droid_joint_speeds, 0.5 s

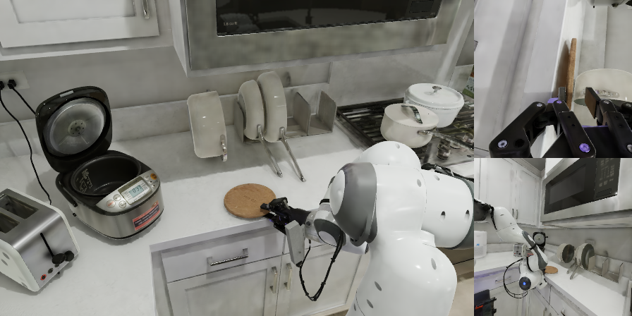R joints -51 12 26 -140 108 123 -66, 579 -72 28, 80 55 -26, 21 15 97, 28. Camera -153 253 810, 78 -24 -58, -30 -95 0

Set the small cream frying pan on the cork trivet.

[0.07, -0.41, 0.06, 0.13, -0.72, 0.41, 0.76, 0.22]
